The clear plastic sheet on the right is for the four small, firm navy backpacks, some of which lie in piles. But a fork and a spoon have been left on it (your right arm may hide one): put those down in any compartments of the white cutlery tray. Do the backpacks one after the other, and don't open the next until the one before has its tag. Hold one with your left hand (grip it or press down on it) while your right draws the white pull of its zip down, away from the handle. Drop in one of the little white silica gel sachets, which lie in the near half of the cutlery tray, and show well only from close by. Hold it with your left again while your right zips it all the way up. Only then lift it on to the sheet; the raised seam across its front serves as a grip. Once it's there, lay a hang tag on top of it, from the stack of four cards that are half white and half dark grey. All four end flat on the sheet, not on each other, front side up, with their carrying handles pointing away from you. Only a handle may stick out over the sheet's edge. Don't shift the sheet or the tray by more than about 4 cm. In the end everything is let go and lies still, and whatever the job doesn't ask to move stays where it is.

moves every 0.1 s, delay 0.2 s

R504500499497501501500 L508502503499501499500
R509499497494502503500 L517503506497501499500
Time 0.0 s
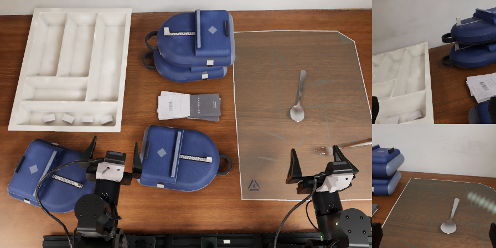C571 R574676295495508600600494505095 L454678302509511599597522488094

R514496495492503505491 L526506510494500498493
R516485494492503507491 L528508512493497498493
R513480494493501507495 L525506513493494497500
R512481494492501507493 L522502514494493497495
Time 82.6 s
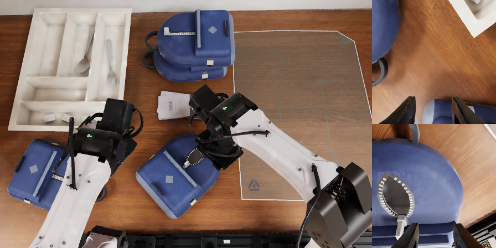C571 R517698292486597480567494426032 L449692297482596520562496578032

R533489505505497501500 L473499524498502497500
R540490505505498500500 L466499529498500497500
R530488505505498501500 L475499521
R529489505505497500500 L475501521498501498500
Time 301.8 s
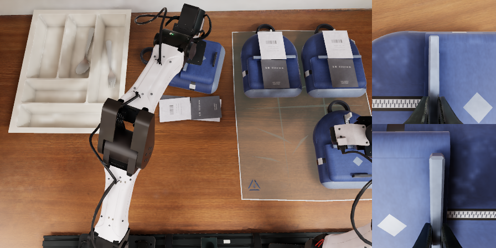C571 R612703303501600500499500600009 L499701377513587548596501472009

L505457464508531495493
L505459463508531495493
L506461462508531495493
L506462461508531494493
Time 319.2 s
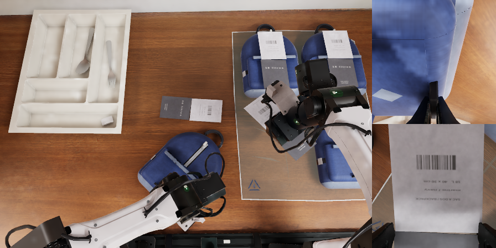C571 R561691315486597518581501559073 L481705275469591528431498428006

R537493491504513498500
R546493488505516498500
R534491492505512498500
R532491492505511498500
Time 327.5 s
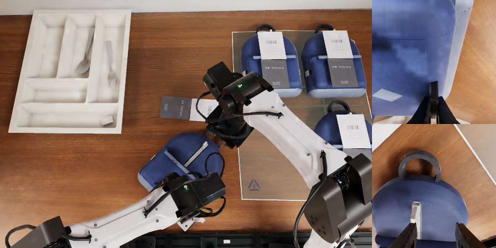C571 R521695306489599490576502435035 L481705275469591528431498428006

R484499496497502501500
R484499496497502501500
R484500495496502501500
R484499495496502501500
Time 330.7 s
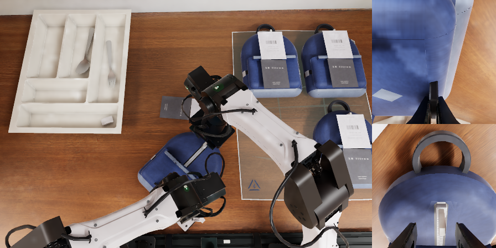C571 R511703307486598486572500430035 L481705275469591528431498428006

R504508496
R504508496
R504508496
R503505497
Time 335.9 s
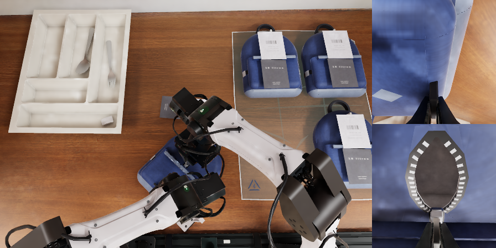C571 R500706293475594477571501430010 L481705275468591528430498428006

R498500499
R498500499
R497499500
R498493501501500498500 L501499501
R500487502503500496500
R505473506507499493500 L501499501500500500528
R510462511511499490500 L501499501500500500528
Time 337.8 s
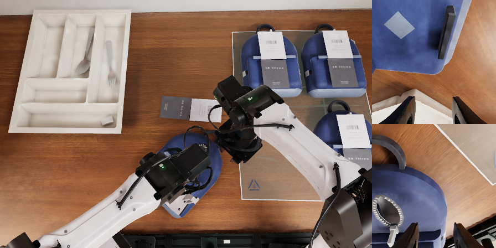C571 R528696295485597482570497428032 L474694284470593523441502419032

R544493505503496499500 L478492533499494490500
R536493503503496499500 L479493533499494490500
R528493501503496499500 L479496534498494490500
R522494501503496499500 L479497533498493490500
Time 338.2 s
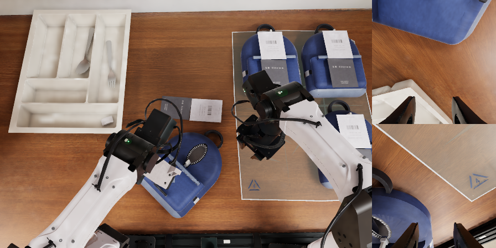C571 R540696297485597483570498428032 L464693295477595519455507411032

R517495500502497499500 L479498534498492490500
R512495500502498499500 L479498534498492490500
R508494499 L479499535498491490500
R507494499 L479502535498490490500
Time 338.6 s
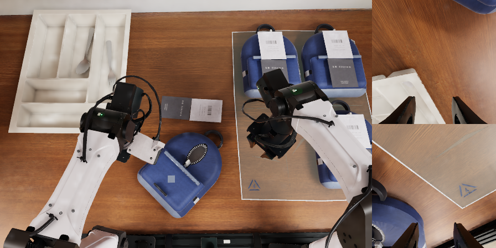C571 R545696298485597483571499430032 L455693306483598513467507406032

R507494499 L479504535499490490500
R507494499 L480506533499490490500
R506495500 L482507531499490491500
R504498501 L485507528499491492500
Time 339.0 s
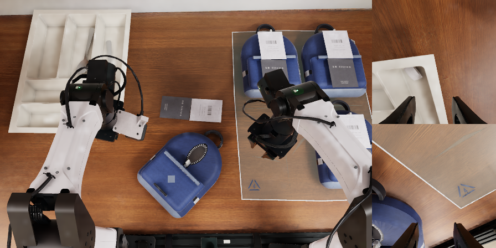C571 R546695298485597484572499430032 L447696317490599508481506402032

R502499500 L488506523499492493500
L490504519500493494500
L491503516500493495500
L493502512500494496500
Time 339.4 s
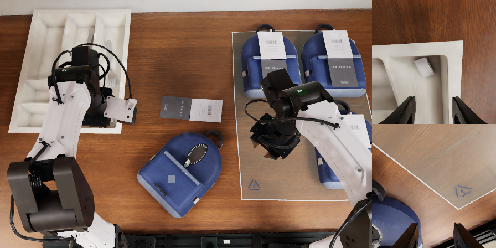C571 R547694298486598485572499430032 L441699325496600505491504401032

L495501510499495496500
L495501508499495497500
L495501509500495497500
L495502507499495497500
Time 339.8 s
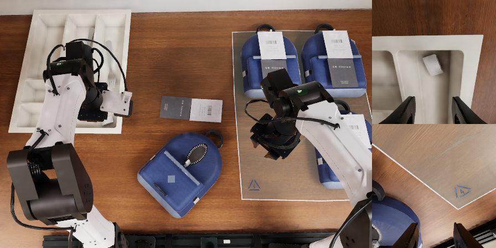C571 R547694298486598485572499431032 L439701329499600504495504400032

L495502508499495497500
L495501506499495497500
L497500504500496498500
L498498502500497498500
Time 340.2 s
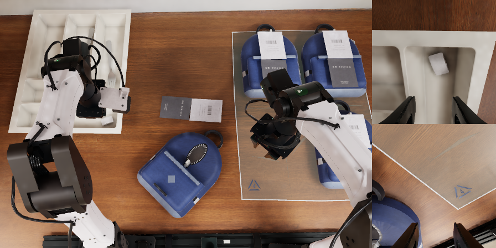C571 R547694298486598485572499430032 L437702331500600504498504400032

L499498502
L499497502
L499498502
L499498501
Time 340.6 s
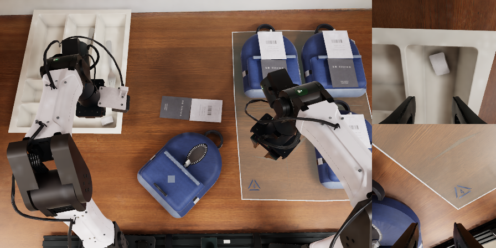C571 R547694298486598485572499430032 L437703331501600503500503400032

hold
hold
hold
hold
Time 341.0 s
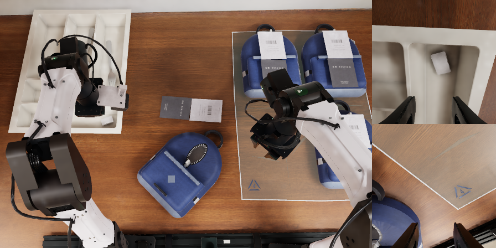C571 R547694298486598485572499430032 L437702332502600504501504400032

L501507498499500501500
L502513495497500503500
L502527493496500503500
L502536492496501503500
L501540488494501503500
L502531487494501503500
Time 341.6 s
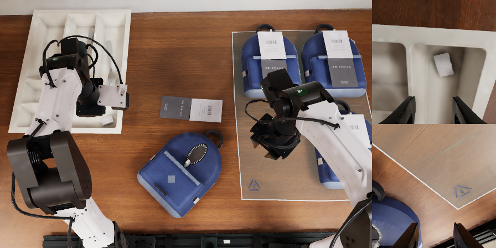C571 R547694298486598485572499430032 L437705333502600504503504400032

L502525490496501503500
L502522491497501503500
L502522491497502502500
L502521490497502502500
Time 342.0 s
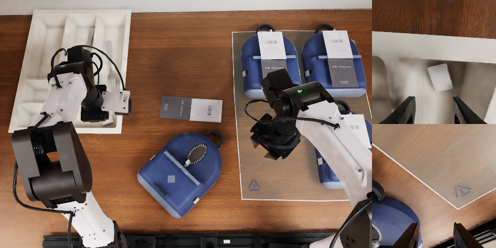C571 R547694298486598485572499430032 L436714332501600502503502400032

L502518490497502502500
L502515490497502502500
L502515490497502502500
L502515490497502502500
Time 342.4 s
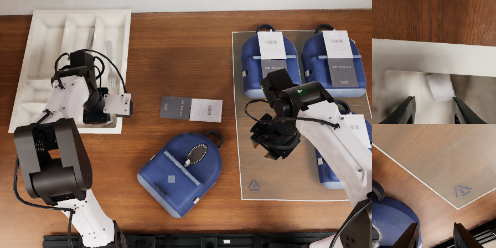C571 R547694298486598485572499430032 L436718332501600502504502400032

L502517490496502502500
L502515490496502502500
L502512490497502502500
L502509491497502502500
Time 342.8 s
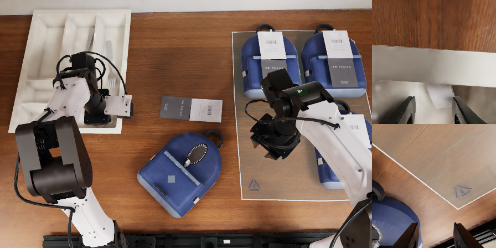C571 R547694298486598485572499430032 L436720332501600502504502400032

L502507491498502502500
L502507491498502502500
L502507491497502502500
L502504493498502502500
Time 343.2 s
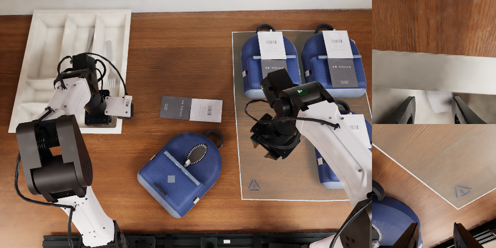C571 R547694298486598485572499430032 L436721331501600501504501400032

L501502497
L501501497
hold
hold
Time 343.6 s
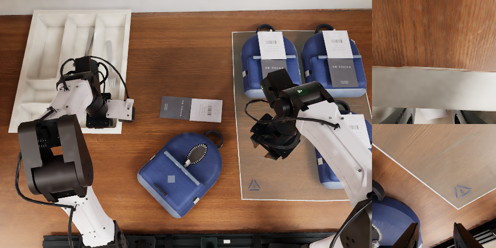C571 R547694298486598485572499430032 L437723330500600499503499400032

hold
hold
L500500499500500500479
L500500499500500500479
L500500500500500500489
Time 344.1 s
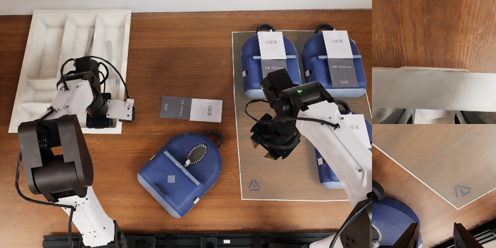C571 R547694298486598485572499430032 L437723330500600499503499400028

L501500500500500500491
L501500500500500500491
L501500500500500500491
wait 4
L500491500
L501482500
L500460502
L500439505
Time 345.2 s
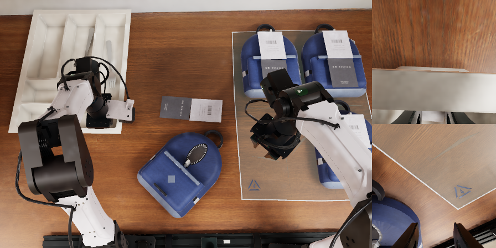C571 R547694298486598485572499430032 L437723329499600498502498400021

L510426509507495501490
L522424508510489501490
L532442503509485501490
L535459499508482501490
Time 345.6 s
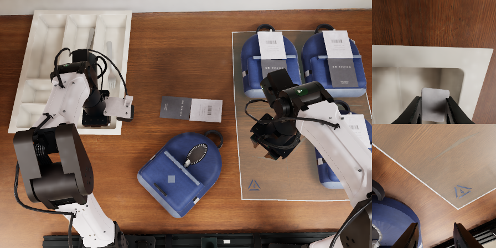C571 R547694298486598485572499430032 L440709325500600492503492400020

L535470495506480500490
L535479491504479500490
L536485487503479500490
L537490484502480499490
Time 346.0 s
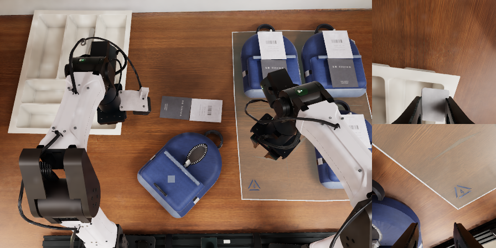C571 R547694298486598485572499430032 L452698324500600497515498401020

L523491488502484500490
L523490489502483500490
L528490488502483500490
L535490485502482499490
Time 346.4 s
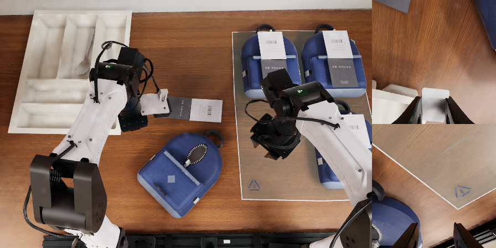C571 R547694298486598485572499430032 L464698319500600497528497404020

L524490490502485499490
L523490490502484499490
L528490488502483499490
L536491484502483499490
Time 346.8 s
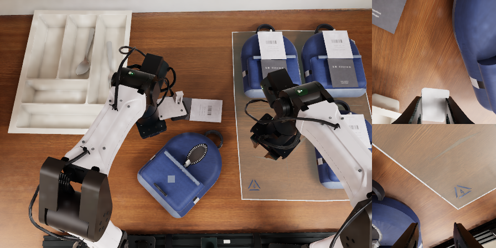C571 R547694298486598485572499430032 L475697316500600497539498408020

L525490489502486499490
L523490489502484499490
L528490488502483499490
L535490486502482499490
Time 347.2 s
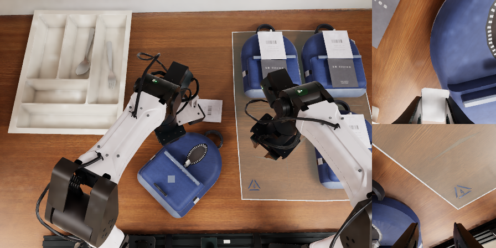C571 R547694298486598485572499430032 L485697311500600497548498413020

L525490491502485499490
L525492494502484499490
L530493495502484499490
L534493494502484498490
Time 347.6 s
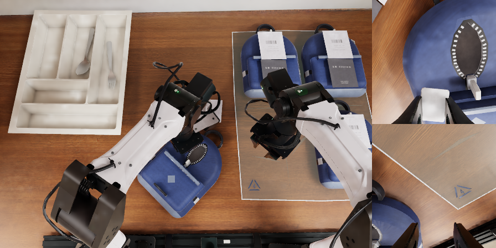C571 R547694298486598485572499430032 L495697305500600497558498419020

L527494498502486499490
L517501502502488499490
L511506506502491498490
L508510505501493499490
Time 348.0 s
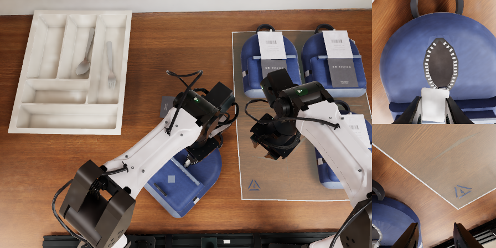C571 R547694298486598485572499430032 L503698301500600498566498425020

L505512502500495500490
L502510499499497501490
L501509500
L500508502
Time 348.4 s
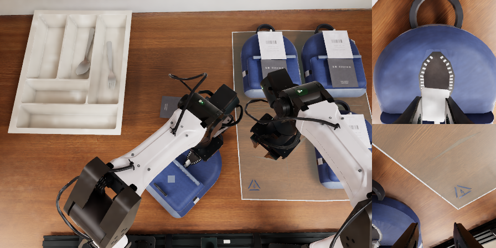C571 R547694298486598485572499430032 L505700302501600499570499429020

L500510501
L499510501
L500510501
L500508501
